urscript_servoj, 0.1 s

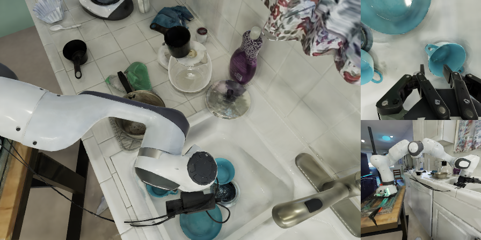R joints -13 61 -3 -58 8 106 -114, 702 -158 97, -19 13 -97, -98 -14 17, 38. Camera 713 -328 896, 3 45 -89, 100 -6 0
servoj([-0.2217, 1.0710, -0.0506, -1.0092, 0.1453, 1.8546, -1.9818])
rq_move(138)

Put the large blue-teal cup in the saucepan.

servoj([-0.1843, 1.0839, -0.0759, -1.0665, 0.1193, 1.9477, -1.8980])
rq_move(139)
